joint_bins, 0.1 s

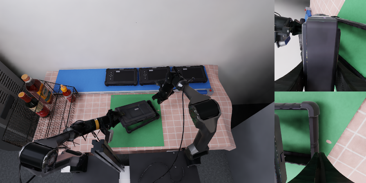R joints 13 103 -70 17 64 -17, 300 -156 98, -12 24 -96, 39 -88 -27, 0. L joints -19 73 -13 65 -51 44, 196 66 151, 39 -85 -36, -30 25 -92, 35. Camera -140 -20 965, 51 -1 -86, -5 -100 -2

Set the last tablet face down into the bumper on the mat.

128 128 129 128 128 127 1 129 136 130 122 122 139 0
